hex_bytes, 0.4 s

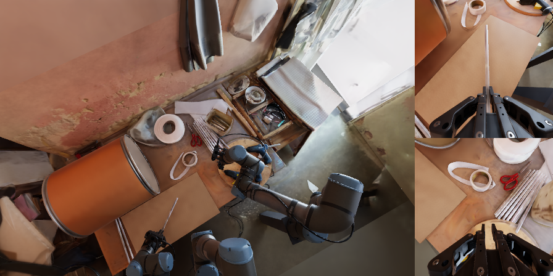R 80 1264 240, -26 96 7, 27 0 96, 19. L -265 1299 -180, 17 91 39, 91 0 -40, 10. Camera 1400, 0 96 29, 100 0 0

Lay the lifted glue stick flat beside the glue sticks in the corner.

7D4CC69846AD7F6CC7C7B3AF5567309BF804443FFF
